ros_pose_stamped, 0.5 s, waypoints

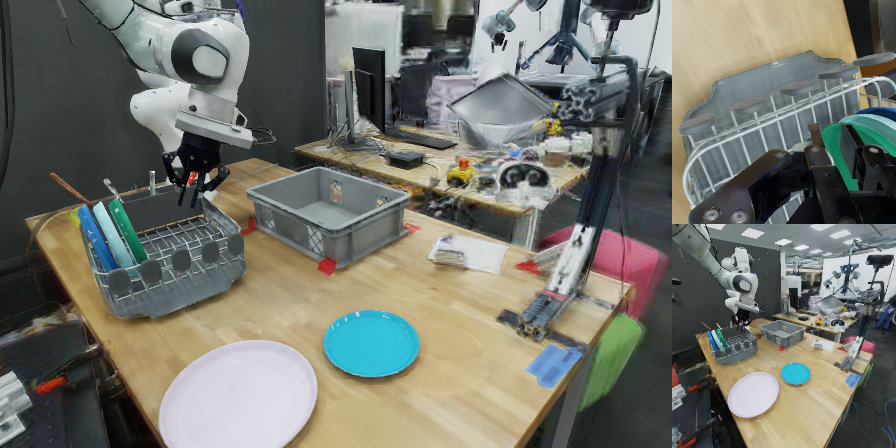R 427 282 236, -41 4 -91, -88 24 41, 21. Camera 238 -531 540, 50 75 -43, 81 -58 -5
pose: {position: {x: 0.4268, y: 0.2818, z: 0.2358}, orientation: {x: 0.598, y: -0.773, z: -0.146, w: 0.155}}
gripper: {position: 0.0208}

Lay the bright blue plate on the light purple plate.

pose: {position: {x: 0.4923, y: 0.1616, z: 0.1882}, orientation: {x: 0.482, y: -0.871, z: 0.091, w: 0.029}}
gripper: {position: 0.0210}
